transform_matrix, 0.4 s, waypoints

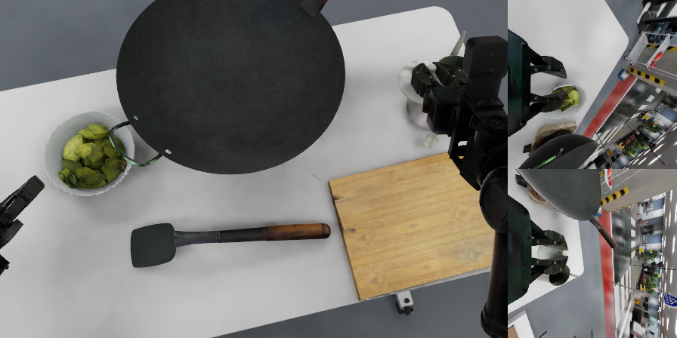R 603 -423 230, 81 -15 -56, -17 -99 2, 16. L 586 289 104, 72 -22 -66, 21 -84 51, 35. Camera 221 -42 998, 33 -7 -94, -21 -98 0
right matrix: 0.559 -0.167 0.812 0.603 -0.081 -0.986 -0.147 -0.423 0.825 0.016 -0.564 0.230; gripper: 0.016
left matrix: 0.667 0.205 0.716 0.586 0.498 -0.838 -0.224 0.289 0.554 0.506 -0.661 0.104; gripper: 0.035

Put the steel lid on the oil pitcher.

right matrix: 0.557 -0.244 0.794 0.618 -0.120 -0.969 -0.214 -0.445 0.822 0.024 -0.570 0.223; gripper: 0.000
left matrix: 0.667 0.205 0.716 0.586 0.497 -0.839 -0.223 0.290 0.555 0.505 -0.661 0.103; gripper: 0.036
